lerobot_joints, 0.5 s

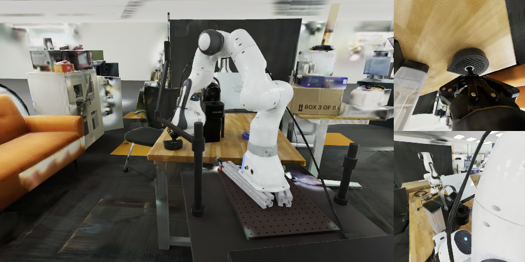R joints 31 39 5 -133 9 205 -10, 505 355 53, 44 31 -84, -57 82 0, 0. Camera -837 387 556, 94 -12 -32, -13 -99 0
{"j1.pos": 31.3, "j2.pos": 39.3, "j3.pos": 5.5, "j4.pos": -132.9, "j5.pos": 8.6, "j6.pos": 204.8, "j7.pos": -10.5, "grip.pos": 0}

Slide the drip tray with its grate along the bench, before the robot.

{"j1.pos": 31.5, "j2.pos": 41.7, "j3.pos": 5.3, "j4.pos": -131.2, "j5.pos": 8.5, "j6.pos": 205.6, "j7.pos": -10.5, "grip.pos": 1}
